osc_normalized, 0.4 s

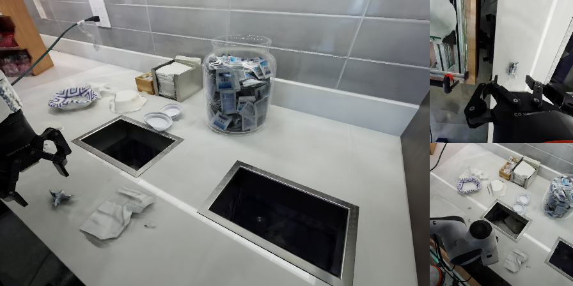R 273 -137 57, 0 -1 -100, 98 18 0, 78. Camera 245 -575 381, 64 46 -61, 58 -82 -1

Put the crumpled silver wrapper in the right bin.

[0.009, 0.018, -0.102, 0.000, 0.000, 0.000, -0.77]
